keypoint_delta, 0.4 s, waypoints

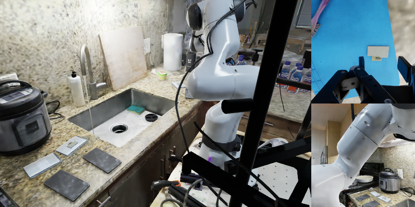R 357 519 1296, 1 100 1, -75 2 -66, 57. Camera 577, 0 47 88, 100 0 0

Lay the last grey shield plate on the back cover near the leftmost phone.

R502547499496501494501498501
